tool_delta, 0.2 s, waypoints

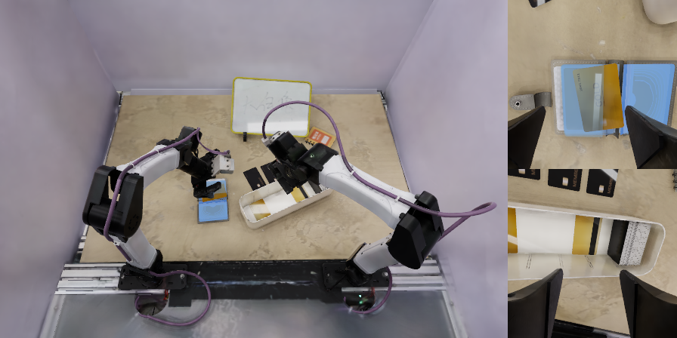R 137 799 422, -2 87 50, 80 -28 52, 63. L -137 903 454, 56 83 4, 9 -1 -100, 88. Camera 957, 1 87 49, 100 -1 0

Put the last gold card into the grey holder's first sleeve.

R489516533520493520501 L500500500500500501501
